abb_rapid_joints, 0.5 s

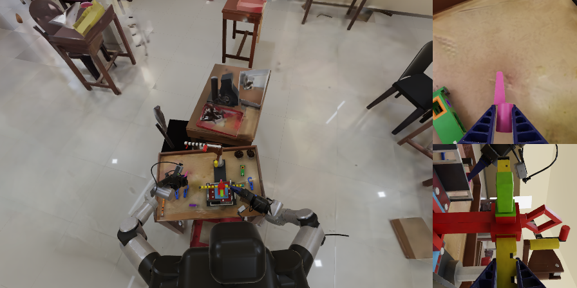R joints -51 -50 97 -73 120 56 5, 431 -58 147, 50 87 0, 1 -1 100, 20. L joints -47 54 -58 -70 74 23 92, 551 233 51, 61 -34 -72, -44 -90 5, 18. Camera 51 19 1338, 50 -1 -87, -4 -100 -2
T_ROB_R: MoveAbsJ [-51.1,-49.6,97.1,-73.0,119.8,56.0,4.5], vmax, fine, tool0;
T_ROB_R: g_MoveTo 19.8;
T_ROB_L: MoveAbsJ [-47.3,54.4,-57.6,-70.2,73.8,23.2,91.7], vmax, fine, tool0;
T_ROB_L: g_MoveTo 18.0;

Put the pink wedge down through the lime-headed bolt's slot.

T_ROB_R: g_MoveTo 0.0;
T_ROB_L: MoveAbsJ [-52.5,53.1,-54.9,-76.5,68.5,40.5,62.7], vmax, fine, tool0;
T_ROB_L: g_MoveTo 0.0;
